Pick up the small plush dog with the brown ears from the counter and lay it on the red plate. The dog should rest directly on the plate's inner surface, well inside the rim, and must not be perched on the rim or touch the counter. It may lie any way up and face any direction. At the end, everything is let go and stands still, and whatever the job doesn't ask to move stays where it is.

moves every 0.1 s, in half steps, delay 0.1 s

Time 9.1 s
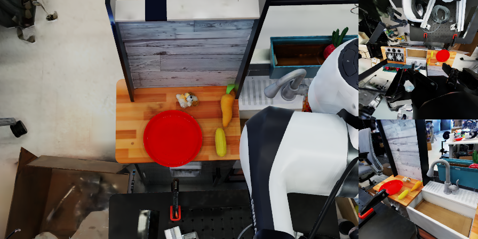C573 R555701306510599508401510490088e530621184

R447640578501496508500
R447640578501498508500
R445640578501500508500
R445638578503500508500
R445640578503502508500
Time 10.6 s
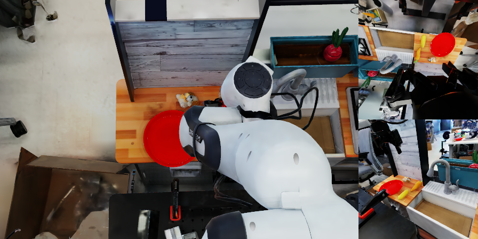C573 R526777343498598520401501485088e528632252

R440644591514500505500
R440644591516500505500
R445634586516502505500
R447624580516502505500
R456604569514502503500
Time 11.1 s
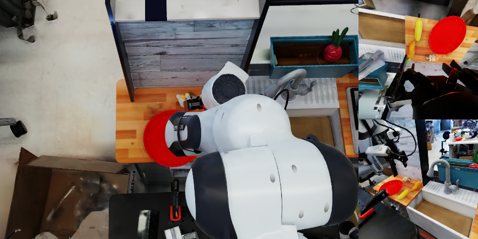C573 R516801354495596528402500483088e525649272

R463586561512500503500
R472562550510502503500
R480542542508502503500
R487524533506502501500
R492512525
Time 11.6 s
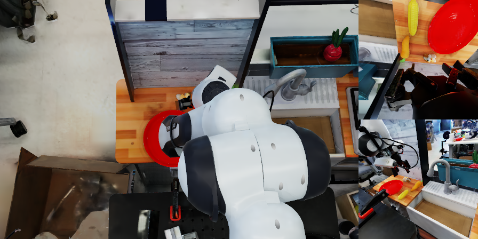C573 R512812360493595532402499482088e523662280

R492506519
R495504516
R495504514
R497504512
R499504508
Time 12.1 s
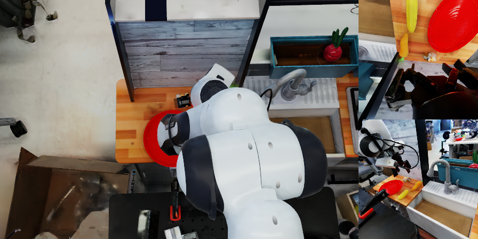C573 R511812362493594533402499482088e523664280

R502502504
R504502502
hold
hold
hold
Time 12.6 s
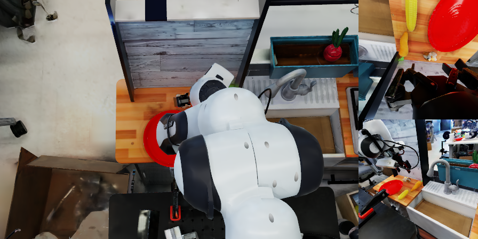C573 R511813363494594534402500482088e522665281

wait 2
R494508501
R490518505502500502500
R479544516
R470570526504496502500
R467586529504494502500
R467596533504492502500
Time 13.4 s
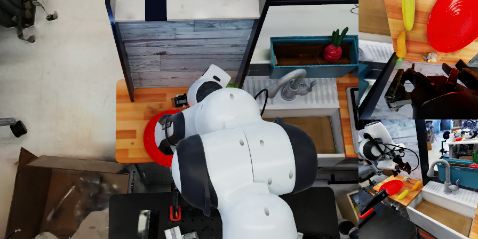C573 R508820364493594534402500482088e520671283

R471590532502492502500
R475582532502492500500
R481566531504490500500
R484554527504490500500
R490538521502490500500
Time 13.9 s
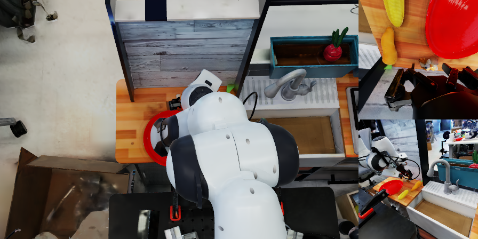C573 R505833367492594534402499480088e518684286

R493526517502492500500
R495514514502492500500
R495506510502492500500
R495502508500492500500
R496500506500492500500
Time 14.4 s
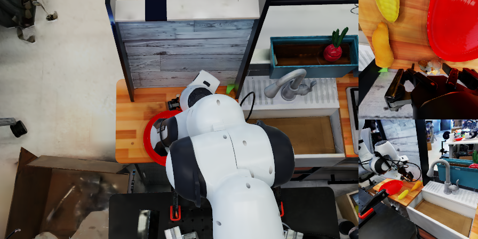C573 R504837369492593535402500479088e518689287

R496500504500492500500
R496502502500492500500
hold
hold
hold
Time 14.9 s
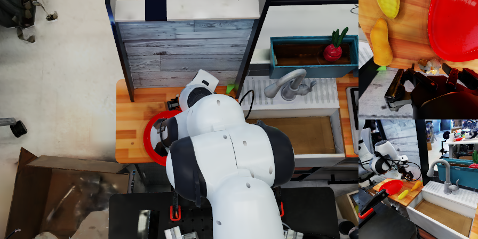C573 R503837370492593535403500476088e518689287

hold
hold
hold
hold
hold
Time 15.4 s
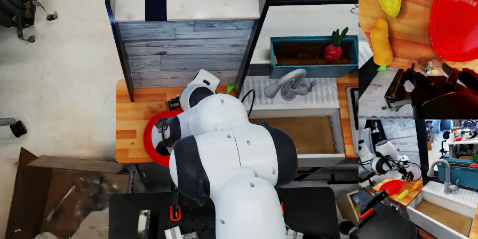C573 R503837370491593535403500475088e520690287

hold
hold
hold
R502500500498502498460
R502498500500502498460
R502498500500502498460
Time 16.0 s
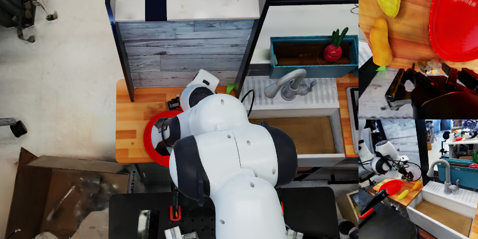C573 R503837370491593535403500475075e519689287

R502500500500502498460
R502498500500502498460
R502498500500502500460
R504500498500502500460
R502500498500502500460
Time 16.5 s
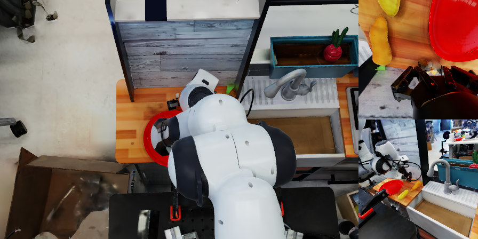C573 R503837370491593535403500475052e519689287

R504490498500504500460
R504480498502504500490
R505452492504504500490
R503424484506502499490
R486406449500500498490
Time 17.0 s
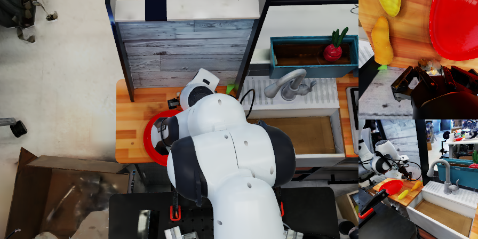C573 R504836370492593536403501477052e518688287

R467398413490496497490
R452426378480492496490
R446456355470490495490
R454490354466488497490
R465514365466488497490
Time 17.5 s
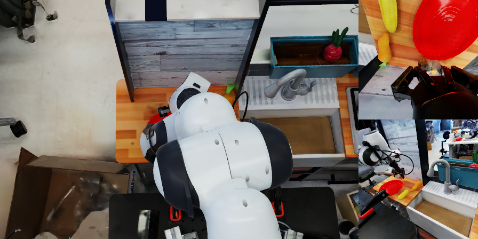C573 R495826354492596526404500472052e513674283

R479528390472488502490
R484536410476488504490
R485536437481488506490
R488538455485486507490
R490532471491486507490
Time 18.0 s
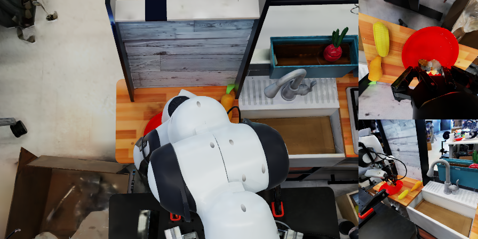C573 R492833339492599510405496469052e512672282

R489528485495488508490
R488518495498490506490
R488510501499492506490
R486504503499492506490
R486500501499492506490
